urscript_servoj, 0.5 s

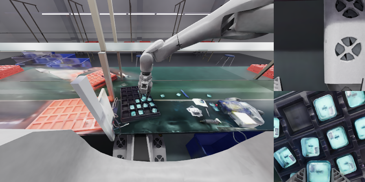R joints 31 -21 -128 -99 7 9 58, 247 -36 115, 14 -2 -99, 18 98 0, 35. L joints 151 1 -9 -121 -1 33 -8, -176 288 -242, 37 0 -93, 0 -100 0, 118. Base. Camera -229 24 564, 78 0 -63, 0 -100 0
servoj([0.5410, -0.3621, -2.2349, -1.7302, 0.1215, 0.1528, 1.0105]) # right
rq_move(181) # right
servoj([2.6345, 0.0158, -0.1500, -2.1126, -0.0115, 0.5738, -0.1438]) # left
rq_move(3) # left
set_base([0.000, 0.000, 0.0000])

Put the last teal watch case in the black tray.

servoj([0.4404, -0.1668, -2.1689, -1.4641, 0.0488, 0.3831, 0.9903]) # right
rq_move(190) # right
set_base([0.000, 0.000, 0.0002])
